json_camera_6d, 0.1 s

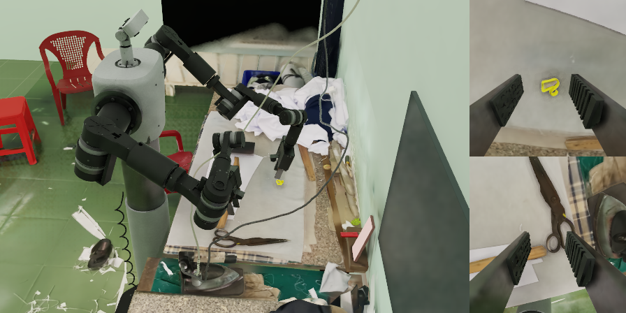R -5 189 1784, 19 86 48, -41 51 -76, 39. L 182 66 2074, -28 79 55, 4 -56 83, 52. Camera 1297, 0 -83 -56
{"right": {"position": [-0.005, 0.189, 1.784], "rotation": [0.894, 0.050, -0.446, -0.406, 0.514, -0.756], "gripper": 0.039}, "left": {"position": [0.182, 0.066, 2.074], "rotation": [-0.959, -0.253, -0.125, 0.039, -0.558, 0.829], "gripper": 0.052}}

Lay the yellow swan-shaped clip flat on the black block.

{"right": {"position": [-0.005, 0.189, 1.784], "rotation": [0.894, 0.049, -0.446, -0.406, 0.514, -0.756], "gripper": 0.039}, "left": {"position": [0.196, 0.072, 2.083], "rotation": [-0.959, -0.250, -0.131, 0.035, -0.567, 0.823], "gripper": 0.052}}
